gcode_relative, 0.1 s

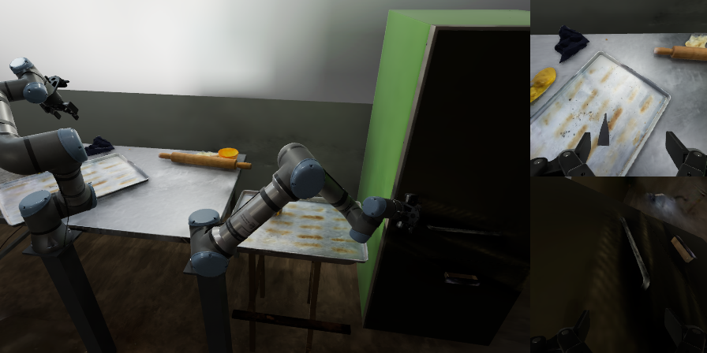R 262 -1184 147, 53 -73 -43, -46 18 -87, 88. L 377 409 433, 48 1 -88, 1 -100 0, 88. Camera -880 -711 965, 85 13 -52, 15 -99 0

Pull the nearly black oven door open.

T1 G91 G1 X1.7 Y-10.6 Z-15.7 A-0.3 B-0.6 C0.0 S87.6
